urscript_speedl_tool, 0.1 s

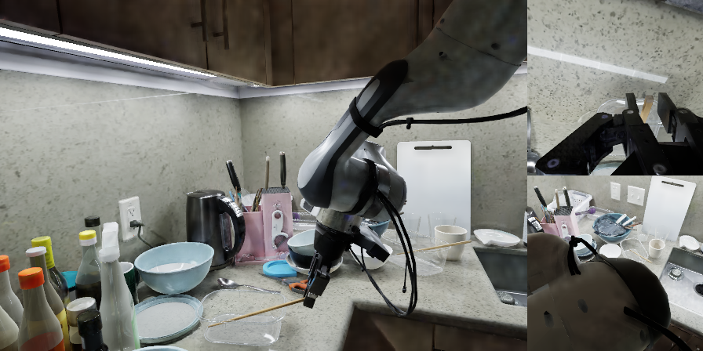R 81 365 649, -33 94 3, -14 -1 -99, 27. Camera 448, -1 15 99, 100 5 0

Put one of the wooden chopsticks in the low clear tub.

speedl(in_tool([-0.002, 0.001, -0.020, 0.00, 0.00, 0.00]), a=5)
rq_move(177)
